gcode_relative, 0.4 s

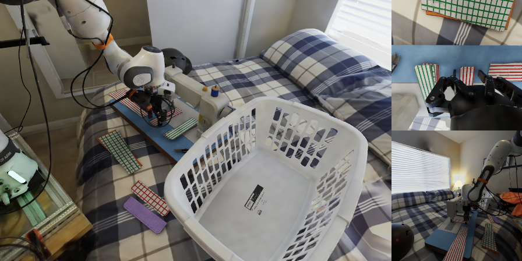R 529 -102 77, -7 5 -100, 6 100 5, 66. Camera 91 -713 732, 55 45 -70, 65 -76 2

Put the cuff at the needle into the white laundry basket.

G91 G1 X0.4 Y0.0 Z-0.3 A0.0 B0.0 C0.0 S65.5
